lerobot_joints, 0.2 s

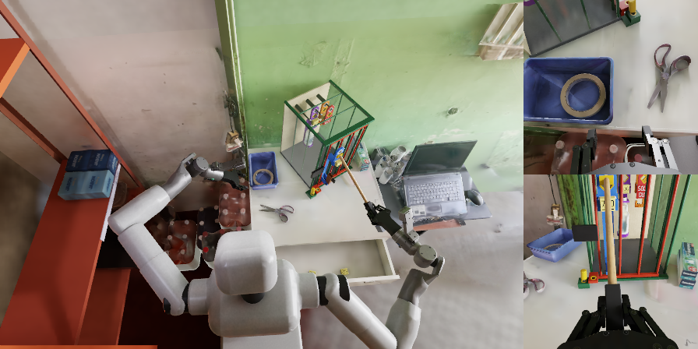R joints -49 40 64 -102 51 13 63, 325 -475 202, 86 48 -16, 49 -87 2, 18. L joints -109 38 117 -82 -74 20 -45, 507 40 142, 13 -69 -71, -99 -13 -5, 57. Camera -133 -25 1241, 52 -1 -85, -5 -100 -1
{"right_j1.pos": -49.1, "right_j2.pos": 39.9, "right_j3.pos": 64.4, "right_j4.pos": -102.1, "right_j5.pos": 51.3, "right_j6.pos": 13.3, "right_j7.pos": 63.3, "right_grip.pos": 25, "left_j1.pos": -108.7, "left_j2.pos": 37.7, "left_j3.pos": 116.9, "left_j4.pos": -82.2, "left_j5.pos": -74.2, "left_j6.pos": 19.8, "left_j7.pos": -45.0, "left_grip.pos": 79}

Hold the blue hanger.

{"right_j1.pos": -53.2, "right_j2.pos": 39.6, "right_j3.pos": 66.3, "right_j4.pos": -101.1, "right_j5.pos": 53.4, "right_j6.pos": 11.0, "right_j7.pos": 64.3, "right_grip.pos": 0, "left_j1.pos": -108.6, "left_j2.pos": 38.6, "left_j3.pos": 117.1, "left_j4.pos": -82.8, "left_j5.pos": -73.7, "left_j6.pos": 18.7, "left_j7.pos": -45.9, "left_grip.pos": 79}
